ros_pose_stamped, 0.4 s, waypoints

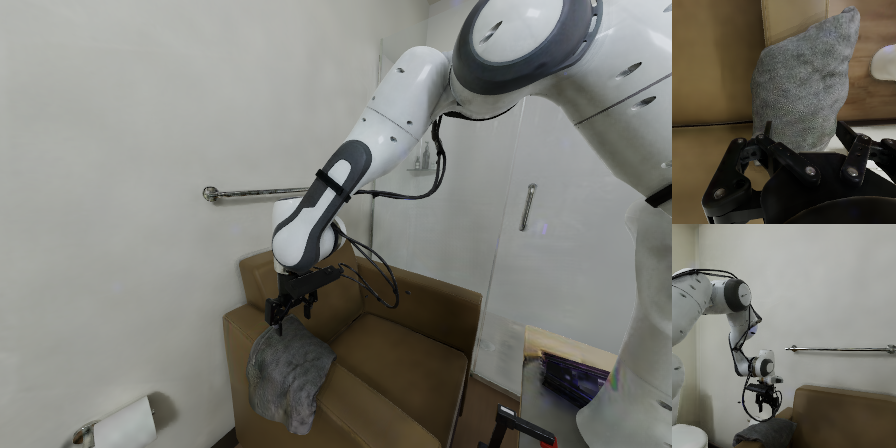R 606 146 3, -1 -1 -100, 3 100 -1, 88. Camera 194 455 396, 64 -74 -21, -75 -66 2
pose: {position: {x: 0.6063, y: 0.1465, z: 0.0035}, orientation: {x: -0.017, y: -1.000, z: 0.003, w: 0.003}}
gripper: {position: 0.0880}

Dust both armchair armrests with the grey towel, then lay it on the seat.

pose: {position: {x: 0.6139, y: 0.1490, z: -0.0467}, orientation: {x: -0.026, y: -1.000, z: -0.001, w: 0.000}}
